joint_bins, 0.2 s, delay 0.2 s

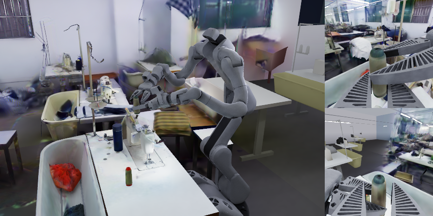R joints -42 -34 -17 -137 44 -55 1, 552 44 423, 66 67 -34, 71 -70 0, 65. L joints 55 31 2 -133 -26 49 -26, 554 43 382, 67 -66 -35, -70 -71 0, 39. Camera 970 1690 992, -32 -88 -34, -94 34 0

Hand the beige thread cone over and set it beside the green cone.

112 122 151 113 138 124 132 141 128 128 128 128 128 128 128 62
